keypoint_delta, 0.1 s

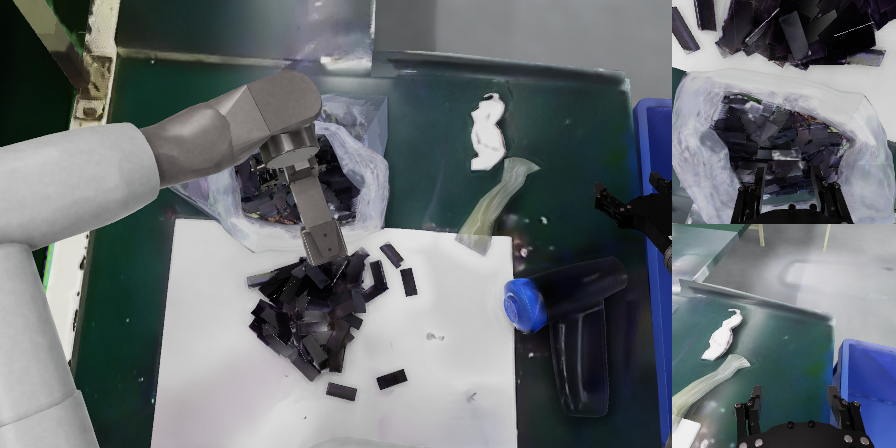R 393 943 345, -18 59 79, 98 2 21, 70. L -61 975 370, -5 99 12, -94 -1 -35, 50. Camera 1051, 0 96 30, 100 0 0

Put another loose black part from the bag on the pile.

L494510517497501499507500498
